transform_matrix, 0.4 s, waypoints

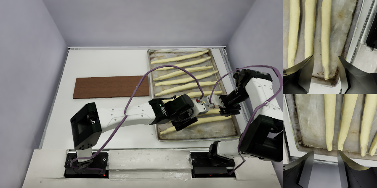R 206 -367 137, -8 23 -97, 98 17 -4, 46. L 157 -155 140, 20 -66 -72, -95 -31 3, 46. Camera -109 45 859, 50 -1 -87, -1 -100 1
right matrix: -0.158 0.984 -0.083 0.206 0.957 0.173 0.233 -0.367 0.244 -0.043 -0.969 0.137; gripper: 0.046
left matrix: 0.245 -0.949 0.197 0.157 -0.680 -0.313 -0.663 -0.155 0.691 0.029 -0.723 0.140; gripper: 0.046

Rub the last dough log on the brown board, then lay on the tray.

right matrix: -0.159 0.984 -0.084 0.208 0.957 0.175 0.232 -0.368 0.243 -0.044 -0.969 0.135; gripper: 0.047
left matrix: 0.247 -0.949 0.195 0.157 -0.685 -0.313 -0.658 -0.155 0.685 0.029 -0.728 0.137
